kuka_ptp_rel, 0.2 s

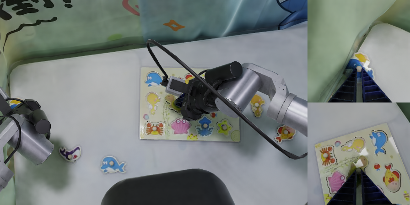R joints -46 -56 59 -95 -74 45 -112, 388 -125 46, 20 49 -85, 91 -42 -3, 11. L joints -27 48 -42 -93 10 67 7, 445 345 18, 53 32 -79, 50 -86 0, 11. Camera 123 -13 1134, 24 -4 -97, -15 -99 0

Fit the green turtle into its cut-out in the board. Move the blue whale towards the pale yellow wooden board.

R: PTP_REL {A1 0.09, A2 0.55, A3 0.51, A4 1.64, A5 -0.88, A6 -0.49, A7 -2.53}
R: GRIP(0.0)
L: GRIP(0.0)
